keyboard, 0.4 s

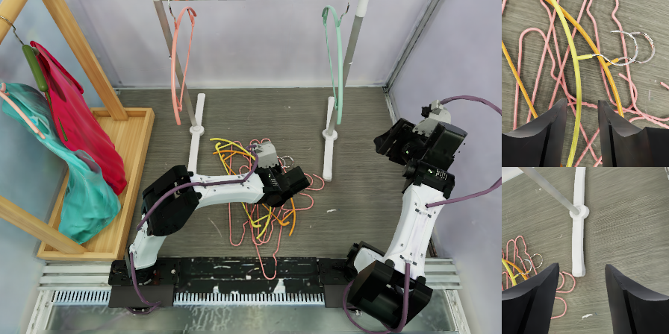R 356 683 461, -2 47 88, 93 34 -16, 49. L 44 864 450, -10 60 79, 97 -14 22, 32. Camera 941, -1 87 49, 100 1 0

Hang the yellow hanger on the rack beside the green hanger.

L> f16 x1
